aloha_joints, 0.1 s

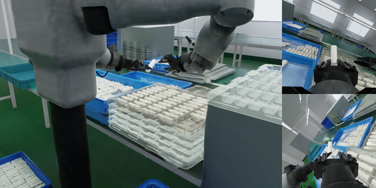R joints 39 26 -102 102 121 -7 -33, 492 -57 294, 31 91 -27, 56 -41 -73, 47. L joints 33 -48 36 -125 -69 -4 -61, 494 36 260, 92 -22 -31, -8 -91 40, 25. Camera -456 -790 567, 69 64 -33, 68 -73 0
[0.577, -0.832, 0.630, -2.179, -1.203, -0.074, -1.070, 0.28, 0.678, 0.452, -1.786, 1.776, 2.106, -0.117, -0.583, 0.53]

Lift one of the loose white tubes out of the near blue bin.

[0.629, -0.930, 0.641, -2.151, -1.086, -0.090, -1.074, 0.08, 0.678, 0.452, -1.786, 1.776, 2.106, -0.117, -0.583, 0.52]
